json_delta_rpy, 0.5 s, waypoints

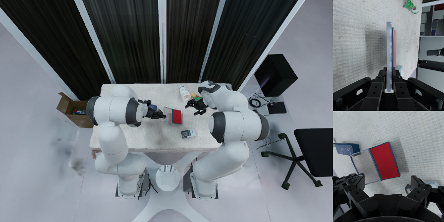R 432 -160 155, -4 61 -79, -30 -77 -57, 85. L 406 39 98, 3 -85 -52, 2 -52 85, 8. Camera -175 30 1255, 48 -1 -88, 2 -100 2

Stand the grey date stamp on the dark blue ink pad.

{"right": {"position": {"x": -51.5, "y": -22.9, "z": -29.5}, "rotation": {"roll": -4.3, "pitch": 17.2, "yaw": -18.5}}, "left": {"position": {"x": 12.3, "y": 0.1, "z": -48.0}, "rotation": {"roll": 1.5, "pitch": 0.0, "yaw": 1.0}, "grip": 0.00}}
